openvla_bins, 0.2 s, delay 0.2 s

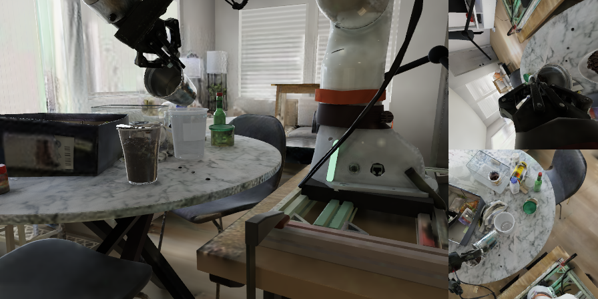R -103 -190 737, 52 46 72, -61 79 -6, 6. Camera 208, 0 -98 -20

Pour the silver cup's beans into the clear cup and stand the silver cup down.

124 130 129 134 125 126 17
